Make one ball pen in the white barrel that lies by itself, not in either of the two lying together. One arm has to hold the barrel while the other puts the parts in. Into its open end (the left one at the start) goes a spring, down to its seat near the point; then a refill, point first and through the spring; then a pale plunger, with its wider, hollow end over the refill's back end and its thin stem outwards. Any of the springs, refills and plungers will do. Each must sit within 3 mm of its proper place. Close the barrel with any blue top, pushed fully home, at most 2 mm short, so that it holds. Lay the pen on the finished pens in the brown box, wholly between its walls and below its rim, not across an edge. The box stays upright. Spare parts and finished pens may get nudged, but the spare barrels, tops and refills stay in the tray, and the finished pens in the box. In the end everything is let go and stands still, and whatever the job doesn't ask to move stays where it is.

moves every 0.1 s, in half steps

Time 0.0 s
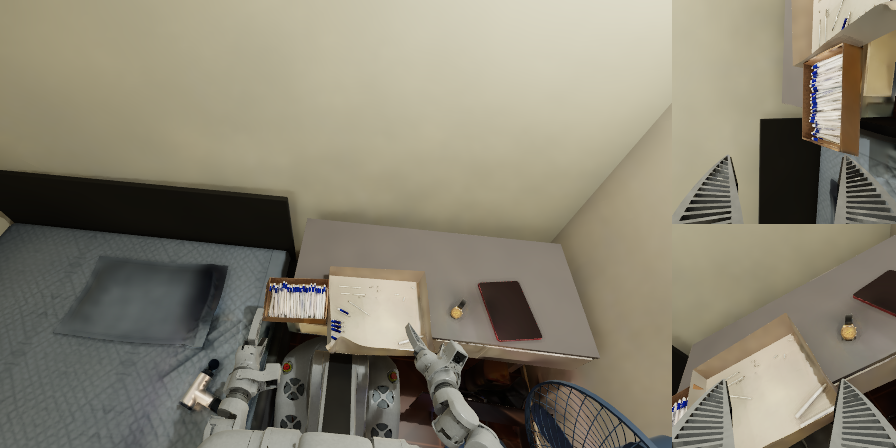C551 R576771353505561579586538465119e617723212 L447770360506536593499593464119e451734196

R500500500500500500460 L500500500497482456460
R500500500500500500460 L500500500493466410460
R500500500500500500460 L490506499490456394460e547500506
R500500500500500500460 L488506499490456394460e526498504
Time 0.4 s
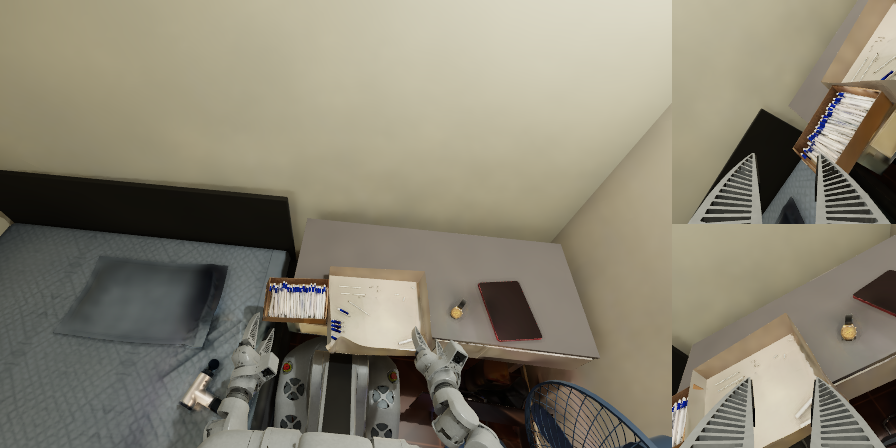C551 R576771353505561579586538465055e616723212 L448769361507535593560573468055e458734197

R500500500500500500460e492514497 L490510495488456395461
R500500500500500500473e490516497 L492510497488456395485
R500498500500500500489 L492508497493474438500e496502500
L494508496497492484500e488502497
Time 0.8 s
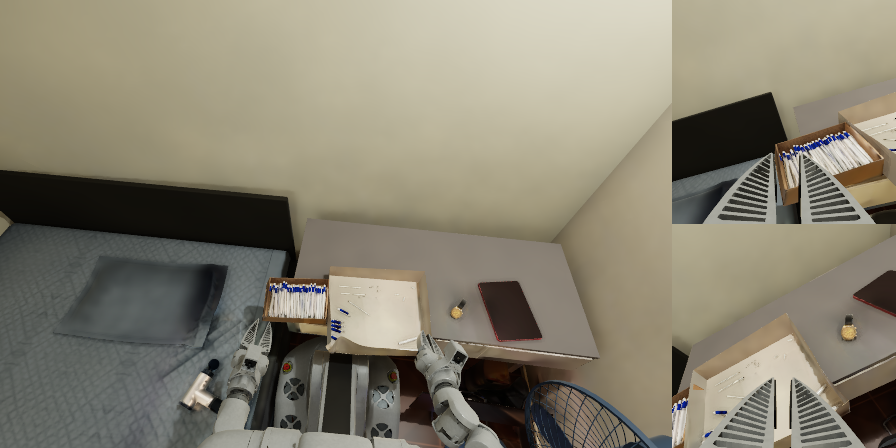C551 R576771353505561579586538465016e616725211 L448769360507536593595527483027e461734197

L498504498
L498504498
hold
hold
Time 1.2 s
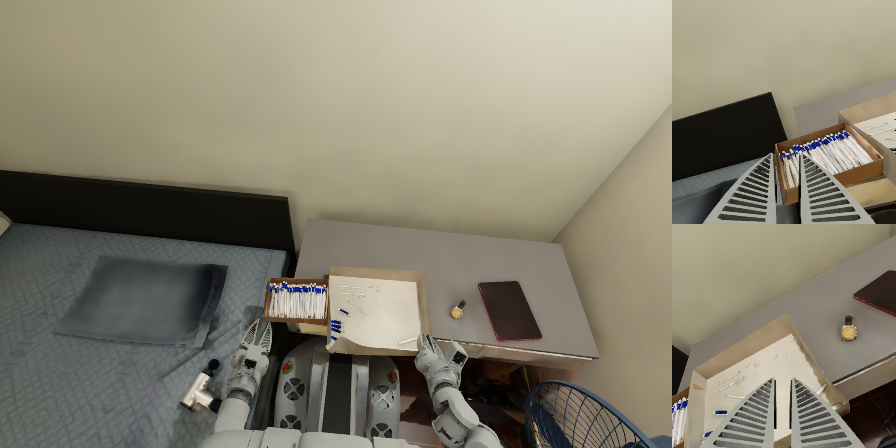C551 R576771353505561579586538465016e615725211 L448770360507536593595527483027e460734197

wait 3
R502502502e500502500
R509502509502502500500e498508502
R519500519506504498500e496514504
R532496530510506495500e492522507
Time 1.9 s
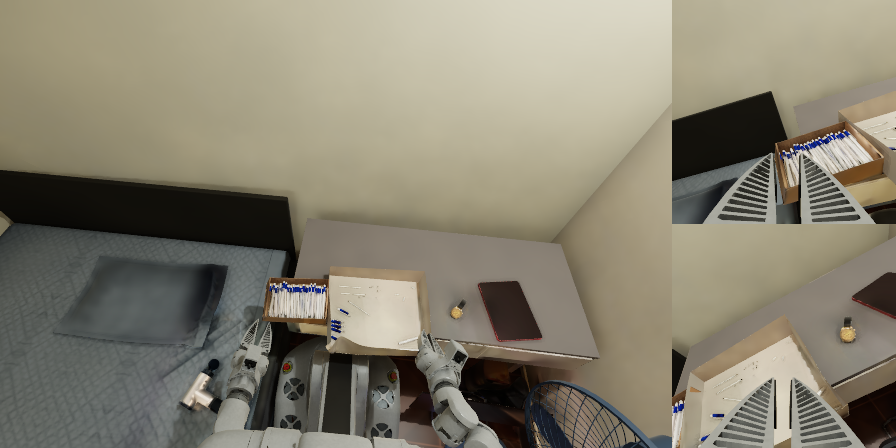C551 R578772354507560580586537465016e615727212 L448770360506537593595528483027e460734197

R541494539512508495500e491530511
R548492549514508493500e489536515
R552492556515508493500e490542521
R553492560515510491500e486548525
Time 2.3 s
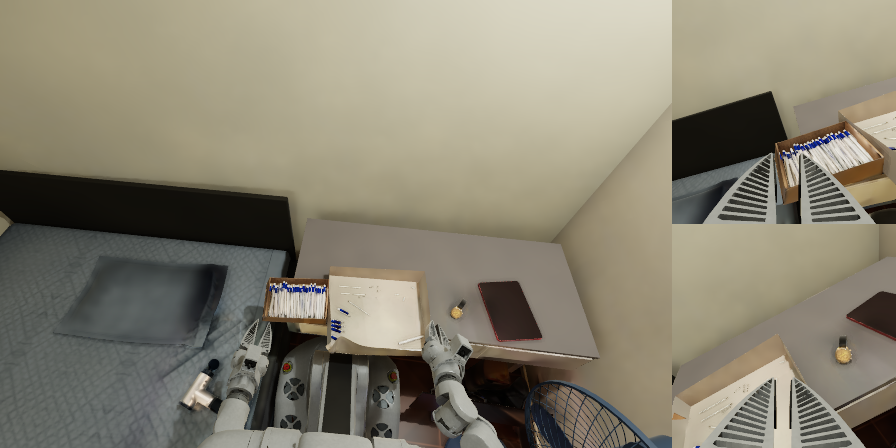C551 R586772363514553584585537463016e612734214 L448770360506537593595528483027e460734197

R553494564517510489500e484554531
R553492570519508487500e483554535
R548494575519506485500e481556540
R540494579519506483500e480560550
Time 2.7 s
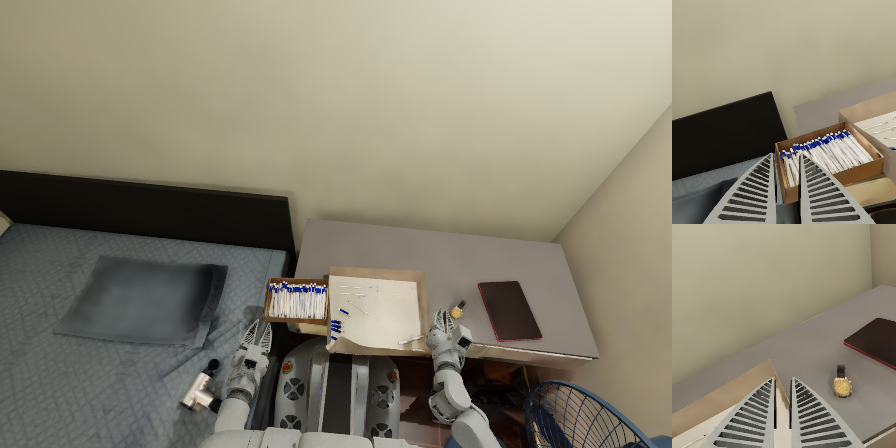C551 R595774376523542588587532462016e609745221 L448770360506537593595528483027e460734197

R526492584519504481500e478560558
R515488589518500479500e479558566
R499484594520498476500e479554572
R481480600520496472500e478550580
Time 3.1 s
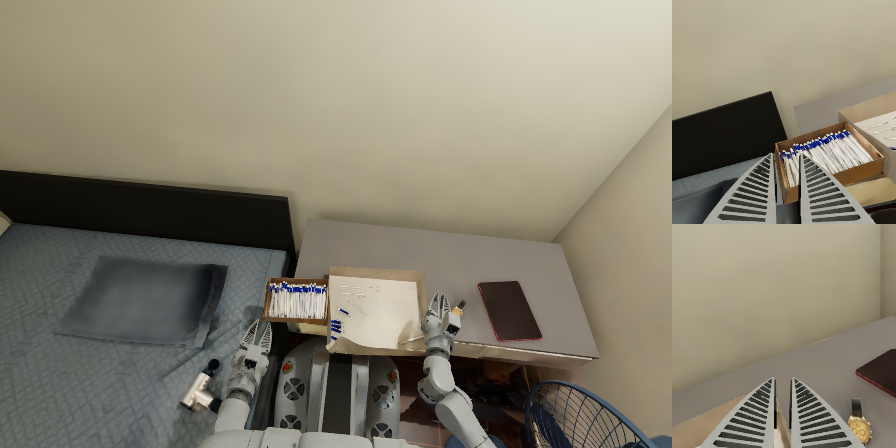C551 R596775392528528592592522466016e604756234 L448770360506537593595528483027e460734197

R464468605522492470500e479546588
R446456608522488466500e479540594
R426450608523486462500e479532598
R406440607525482458500e480524604
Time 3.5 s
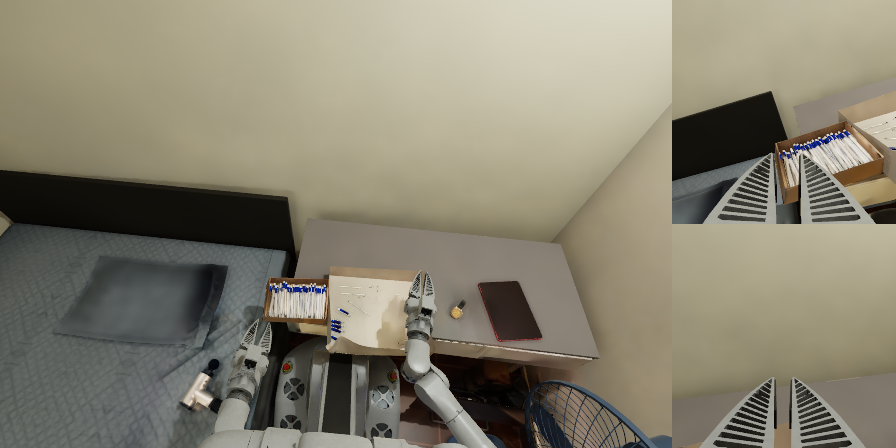C551 R581770412523509597597501477016e600763251 L448770360506537593595528483027e460734197

R388428605527480454500e482516608
R371418596528478450500e484506610
R356414587530474446500e486496611
R347414574532474439500e490486609
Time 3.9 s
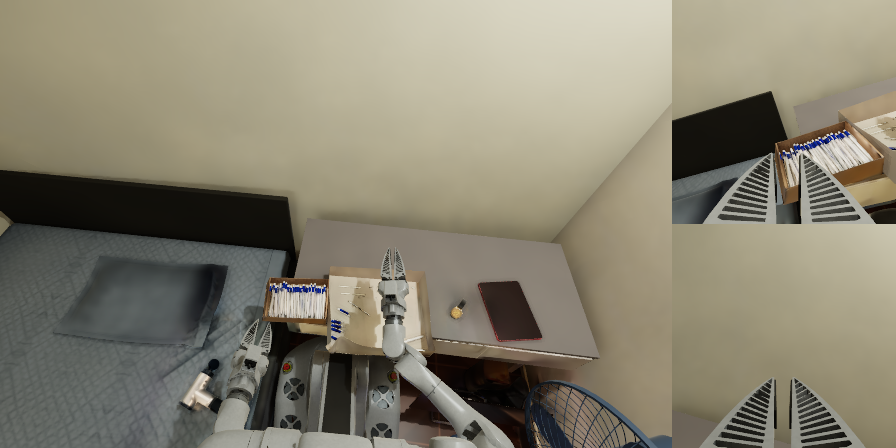C551 R552758429504486599594468492016e597764271 L448770360506537593595528483027e460734197

R340418560535474437500e490478609
R337422548537474433500e492468607
R340428534539472431500e496460605
R347442522541474429500e499452598
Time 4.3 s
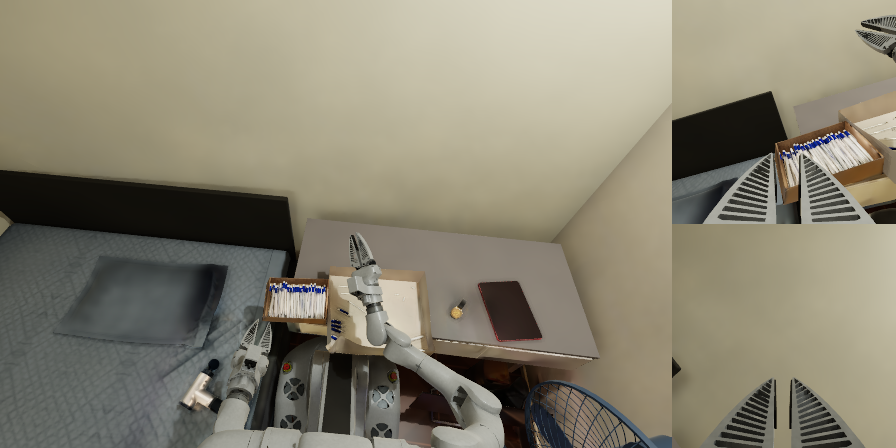C551 R518747435473468591570429495016e595758291 L448770360506537593595528483027e460734197

R361460515541476427500e499444594
R374474510543476427500e501438588
R398488508544478424500e504434582
R418504506542480425500e506430574
